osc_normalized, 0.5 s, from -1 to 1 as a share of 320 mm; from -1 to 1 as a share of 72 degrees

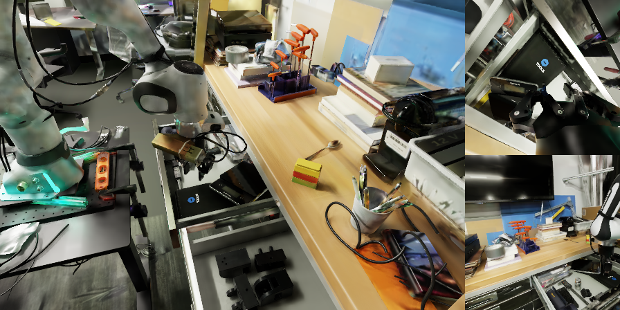R 408 -107 282, -5 2 -100, -75 66 5, 47. Camera 363 -742 859, 20 75 -63, 97 -25 0

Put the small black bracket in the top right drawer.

[-0.017, 0.309, -0.094, 0.004, 0.000, 0.172, -0.10]
